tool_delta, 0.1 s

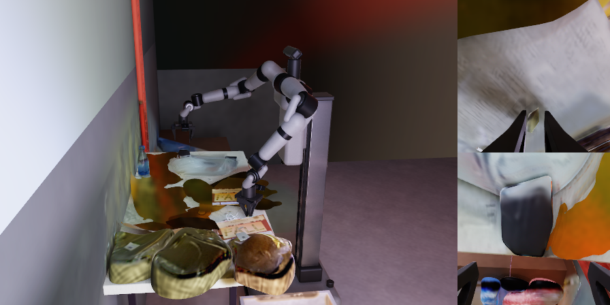R -263 716 2208, -5 100 -1, -98 -5 -21, 89. L 85 826 1505, 3 100 0, 84 -2 -55, 14. Camera 840, 0 34 94, 100 0 0

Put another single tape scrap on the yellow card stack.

R500500500500500500501 L500501502500500500488
